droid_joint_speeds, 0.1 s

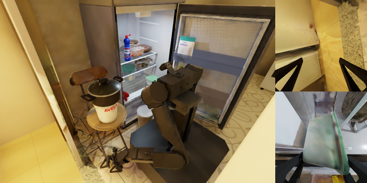R joints -3 11 18 -97 79 7 65, 437 -283 424, 70 -71 -1, 1 0 100, 84. L joints -46 -9 35 102 -41 -4 -31, 40 558 298, 32 80 -50, -19 -47 -86, 99. Camera -443 701 1224, 63 -53 -56, -64 -77 0

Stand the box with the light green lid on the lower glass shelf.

[-0.20, 0.06, -0.10, 0.05, -0.22, 0.22, -0.23, 0.57, 0.00, 0.00, 0.00, 0.00, 0.00, 0.00, 0.00, 0.00]
